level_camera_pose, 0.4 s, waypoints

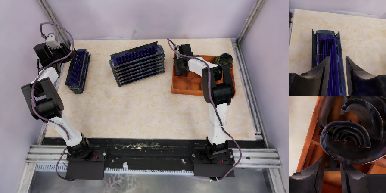R 159 933 673, -13 82 56, 98 0 22, 26. L -455 775 715, 18 29 94, 96 -25 -11, 27. Camera 956, -5 88 48, 100 6 0
R540733418487582556598500522026 L386694429518529594596475489027

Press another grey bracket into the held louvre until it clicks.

L377701428506530595597474502027
